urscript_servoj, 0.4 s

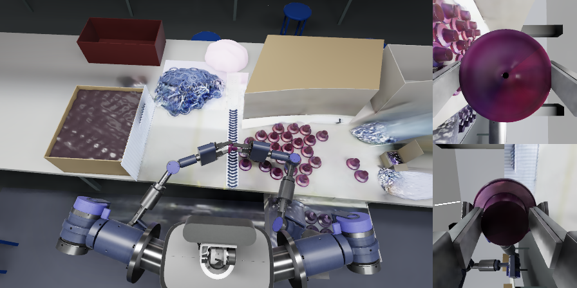R joints 118 -103 -50 -72 64 97 -2, 515 -68 205, 16 99 0, 1 0 -100, 43. L joints 72 101 -75 -89 -61 37 -30, 516 -35 206, 42 -91 0, 0 -1 100, 78. Camera -103 4 1314, 50 2 -87, 6 -100 1
servoj([2.0641, -1.8002, -0.8715, -1.2631, 1.1215, 1.6939, -0.0362]) # right
rq_move(134) # right
servoj([1.2629, 1.7544, -1.3059, -1.5499, -1.0714, 0.6394, -0.5209]) # left
rq_move(33) # left

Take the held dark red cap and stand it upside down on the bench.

servoj([2.0482, -1.7592, -0.8961, -1.2719, 1.1677, 1.6960, -0.0136]) # right
rq_move(76) # right
servoj([1.2620, 1.6921, -1.2668, -1.5603, -1.1076, 0.6058, -0.5416]) # left
rq_move(48) # left
